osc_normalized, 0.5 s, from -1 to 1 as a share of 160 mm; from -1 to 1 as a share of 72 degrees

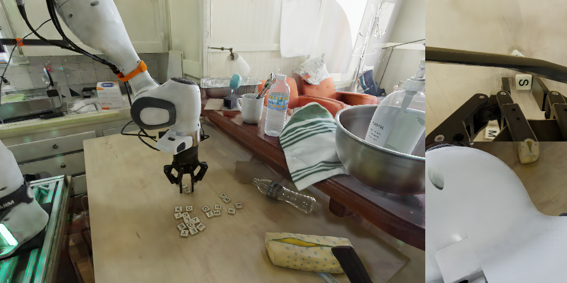R 464 -67 17, -3 -1 -100, 98 -21 -3, 33. Camera 300 -608 472, 38 81 -45, 91 -42 1

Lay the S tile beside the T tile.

[0.001, -0.001, 0.000, 0.002, 0.001, -0.003, 0.27]
